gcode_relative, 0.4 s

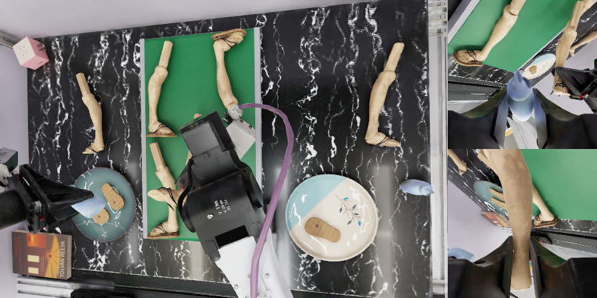R 387 -22 198, 6 52 -85, -54 -70 -46, 20. L 357 169 258, 24 -42 -88, 72 -53 45, 30. Camera 453 -198 705, -1 20 -98, -1 -98 -20

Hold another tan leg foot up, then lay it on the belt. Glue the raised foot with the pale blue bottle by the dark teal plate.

T1 G91 G1 X0.4 Y0.0 Z-0.2 A0.0 B0.0 C0.0 S0.0
T2 G91 G1 X5.9 Y39.9 Z-19.9 A8.7 B-5.2 C0.1 S0.0
